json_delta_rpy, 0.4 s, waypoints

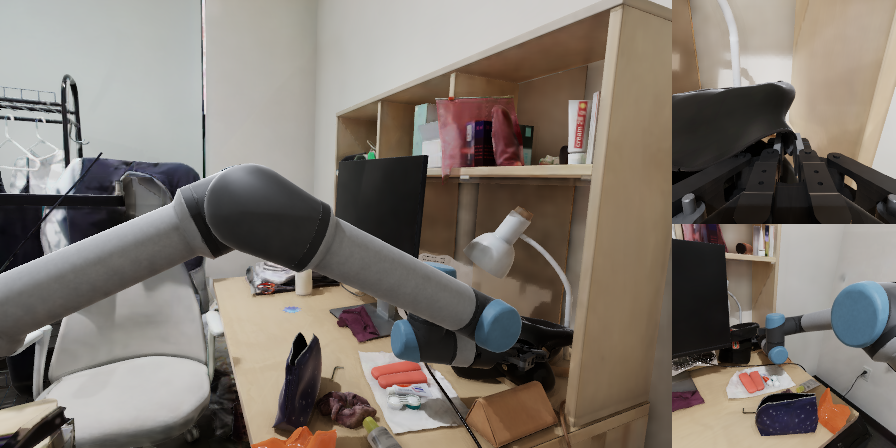R 956 -148 85, 89 -43 -14, -43 -90 5, 8. Camera 223 -489 431, 55 82 -12, 83 -55 3

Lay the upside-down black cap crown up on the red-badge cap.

{"arm": {"position": {"x": -7.6, "y": -0.7, "z": -9.4}, "rotation": {"roll": 0.6, "pitch": 3.9, "yaw": 0.1}, "grip": 0.28}}
